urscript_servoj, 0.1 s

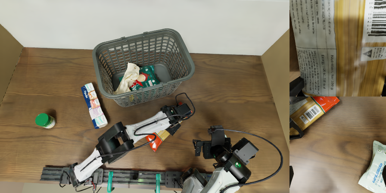R joints -48 49 39 -61 -27 -49, 170 -324 148, 53 7 -85, 11 -99 -1, 104. L joints -58 137 110 -55 -2 -14, 265 -172 21, 11 -11 -99, -70 -72 0, 76. Camera 70 -45 893, 38 1 -93, 4 -100 0
servoj([-0.8292, 0.8524, 0.6856, -1.0624, -0.4645, -0.8627]) # right
rq_move(2) # right
servoj([-1.0185, 2.3880, 1.9204, -0.9539, -0.0267, -0.2362]) # left
rq_move(70) # left

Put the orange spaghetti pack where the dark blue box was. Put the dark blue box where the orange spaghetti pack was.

servoj([-0.8292, 0.8524, 0.6856, -1.0624, -0.4636, -0.8627]) # right
rq_move(0) # right
servoj([-1.0194, 2.3810, 1.9256, -0.9601, -0.0231, -0.2377]) # left
rq_move(1) # left
